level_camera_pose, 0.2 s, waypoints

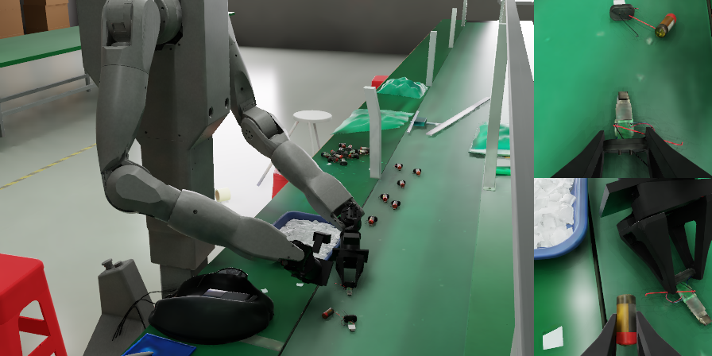R 154 833 1487, 41 64 66, 85 -1 -52, 15. L 229 859 1503, -10 54 -84, -99 0 12, 32. Base. Camera 876, 0 34 94, 100 0 0
R538708622541564566585499448015 L557715626490554416401500512032 B500500500

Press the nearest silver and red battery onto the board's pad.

R538707621541564566585499448000 L557715626490554416401499512000
